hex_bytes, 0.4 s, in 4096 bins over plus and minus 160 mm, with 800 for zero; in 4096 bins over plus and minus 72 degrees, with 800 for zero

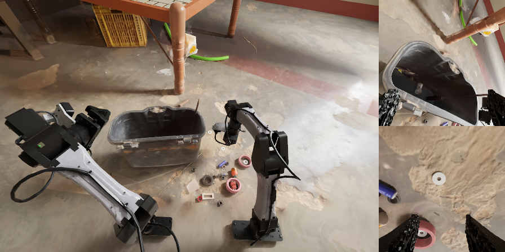R 220 757 501, 1 100 2, 34 -2 94, 51. L -292 423 349, 12 49 86, 64 -71 31, 94. Camera 850, 0 78 62, 100 -1 0

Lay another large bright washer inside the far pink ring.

8A0794AB98167F77E475C800800800800800800000
